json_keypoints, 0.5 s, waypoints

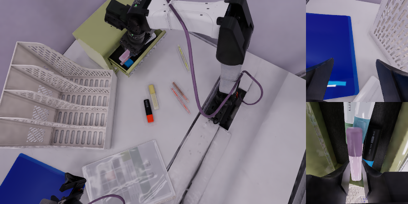R 435 -245 135, 28 -19 -94, -95 9 -30, 22. L 359 320 96, 98 2 -19, 5 -99 12, 87. Camera 150 21 736, 14 -21 -97, -85 -53 -1
{"right": {"points": [401.0, -222.6, 247.5, 455.2, -246.8, 141.0, 414.9, -242.9, 128.1]}, "left": {"points": [241.5, 317.0, 118.8, 361.8, 266.9, 102.1, 356.6, 372.8, 89.1]}}

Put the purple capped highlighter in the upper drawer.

{"right": {"points": [405.7, -223.1, 238.1, 465.3, -245.3, 132.4, 410.6, -239.4, 115.9]}, "left": {"points": [241.6, 316.9, 119.0, 361.9, 266.8, 102.4, 356.8, 372.7, 89.5]}}
